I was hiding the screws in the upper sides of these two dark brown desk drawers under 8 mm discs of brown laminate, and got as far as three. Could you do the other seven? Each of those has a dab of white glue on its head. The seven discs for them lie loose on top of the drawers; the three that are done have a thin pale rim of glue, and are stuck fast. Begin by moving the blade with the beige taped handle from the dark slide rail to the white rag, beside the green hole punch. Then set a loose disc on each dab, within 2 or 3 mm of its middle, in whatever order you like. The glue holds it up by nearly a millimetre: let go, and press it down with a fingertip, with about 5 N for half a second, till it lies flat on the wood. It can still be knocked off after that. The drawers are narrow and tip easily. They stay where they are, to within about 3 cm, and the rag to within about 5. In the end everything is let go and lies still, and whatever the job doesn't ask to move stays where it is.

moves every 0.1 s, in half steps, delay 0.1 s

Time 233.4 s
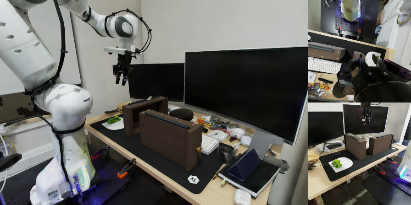C517 R454542467476597489416485552044e414456370

R577516589505492488500
R577516587505492488500
R579516587505492486500
R581516585505492486500
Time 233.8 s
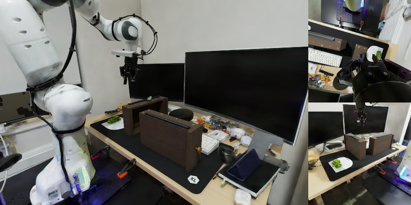C517 R463545479481598492414488549044e421456380

R581516585505492486500
R579516587505492488500
R579516587505490488500
R579516587505490488500
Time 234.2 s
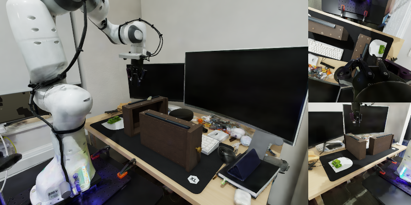C517 R472548490487599494412491547044e427456389

R579516587505492486500
R573514581505492486500
R566510572505492488500
R556508564503492490500
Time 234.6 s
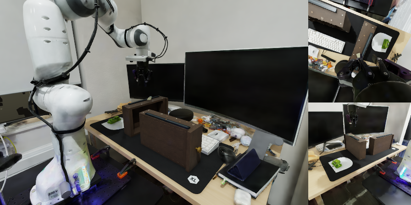C517 R482551501492600497410494544044e432459398

R543502545502494492500
R538500538502494492500
R536500534502494492500
R534498532504494492500
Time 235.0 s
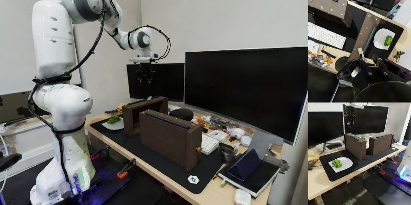C517 R486553506494600497409496542044e435461403

R532498530504496492500
R530500528502496492500
R528500526502496492500
R528500526502496492500
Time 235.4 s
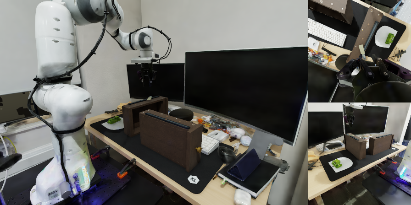C517 R489553510496600499409497541044e437461405

R527500524502496492500
R523498519502496494500
R517496515502496496500
R515496513
